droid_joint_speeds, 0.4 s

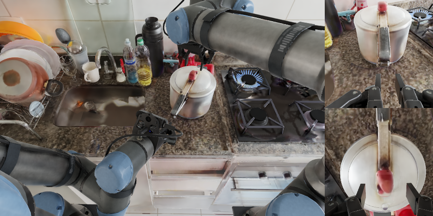R joints -55 -97 -95 -76 88 240, 529 -105 255, 5 -1 -100, 42 91 1, 58. L joints -120 -88 -161 38 94 -3, 295 4 187, 78 -37 -50, -42 -91 0, 21. Camera -108 1 761, 64 2 -77, 2 -100 -1

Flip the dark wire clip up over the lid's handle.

[0.00, 0.01, 0.05, -0.06, 0.00, 0.00, 0.34, 0.00, 0.12, 0.02, -0.18, 0.01, 0.00, 0.76]
